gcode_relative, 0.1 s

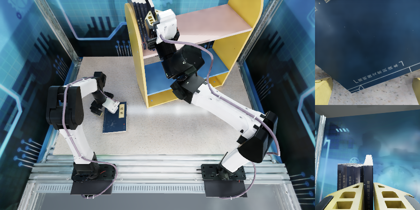R 364 15 562, 80 35 48, 33 -93 12, 8. L 358 316 14, 4 8 -100, -91 42 0, 88. Camera -114 0 849, 50 0 -86, 0 -100 -1

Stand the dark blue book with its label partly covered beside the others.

T1 G91 G1 X0.3 Y0.4 Z-0.2 A0.0 B0.0 C0.0 S0.0
T2 G91 G1 X0.0 Y0.0 Z0.0 A0.0 B0.0 C0.0 S87.9
